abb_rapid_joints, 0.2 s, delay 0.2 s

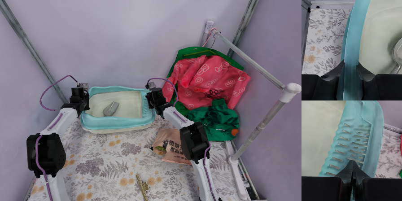R joints 20 135 111 -4 -1 -1, 610 -71 133, 82 33 -46, 38 -93 0, 0. L joints 0 122 102 -18 -12 5, 581 347 160, 78 23 -58, 12 -97 -22, 15. Camera -54 -48 873, 67 -3 -74, -5 -100 -1
T_ROB_R: MoveAbsJ [20.1,134.7,110.8,-4.1,-1.2,-0.7], vmax, fine, tool0;
T_ROB_R: g_MoveTo 0.0;
T_ROB_L: MoveAbsJ [0.0,121.7,102.1,-17.7,-12.3,4.9], vmax, fine, tool0;
T_ROB_L: g_MoveTo 15.1;

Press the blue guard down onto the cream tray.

T_ROB_R: MoveAbsJ [20.4,136.1,108.7,-4.2,-0.7,-0.3], vmax, fine, tool0;
T_ROB_L: MoveAbsJ [0.0,122.9,100.6,-19.9,-12.3,4.9], vmax, fine, tool0;
T_ROB_L: g_MoveTo 0.0;
